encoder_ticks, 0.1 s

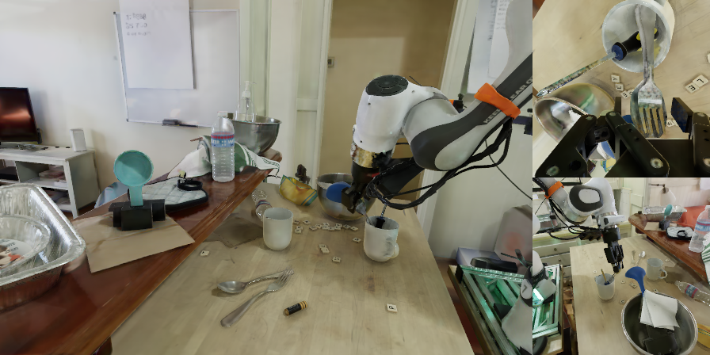R joints -30 -20 16 -159 -39 144 51, 371 -174 145, 4 -48 -88, 59 72 -37, 61. Camera 407 605 458, 26 -91 -32, -96 -28 3
1704,1822,2226,236,1604,3691,2630,61

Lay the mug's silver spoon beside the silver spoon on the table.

1704,1823,2225,237,1604,3691,2630,57
